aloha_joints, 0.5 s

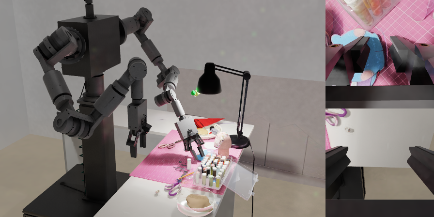R joints 130 -52 -82 -100 51 139 28, 397 -474 262, 0 0 -100, 0 -100 0, 74. L joints 43 97 -16 -60 -14 61 -46, 521 9 31, 50 -21 -84, -67 -71 -22, 29. Camera 931 -1680 922, -32 88 -34, 94 34 0
[0.742, 1.684, -0.280, -1.048, -0.236, 1.072, -0.800, 0.39, 2.274, -0.906, -1.435, -1.740, 0.893, 2.429, 0.484, 1.00]

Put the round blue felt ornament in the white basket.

[0.742, 1.687, -0.280, -1.048, -0.241, 1.074, -0.800, 0.38, 2.274, -0.906, -1.435, -1.740, 0.893, 2.429, 0.484, 1.00]
